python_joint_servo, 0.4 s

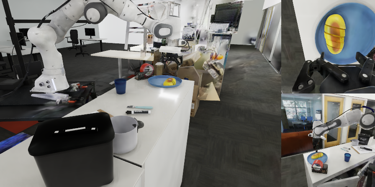R joints -10 52 21 -68 -11 121 -55, 770 68 103, 4 11 -99, -88 47 2, 84. Camera 496 -1098 409, 5 92 -38, 100 -5 0
arm.servo_j([-0.183, 0.908, 0.368, -1.188, -0.189, 2.110, -0.968])
arm.gripper.move(0.084)

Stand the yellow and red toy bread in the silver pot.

arm.servo_j([-0.132, 0.971, 0.350, -1.076, -0.223, 2.058, -0.970])
